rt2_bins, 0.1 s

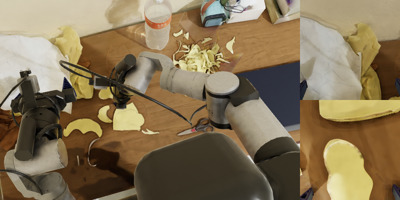R 418 58 12, 15 41 -90, 94 -34 0, 91. L 439 226 278, 80 -11 -59, -14 -99 0, 103. Camera 141 19 1183, 17 -6 -98, -33 -94 0

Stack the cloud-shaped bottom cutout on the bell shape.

0 128 128 128 128 128 128 38 128 128 128 128 128 128 0
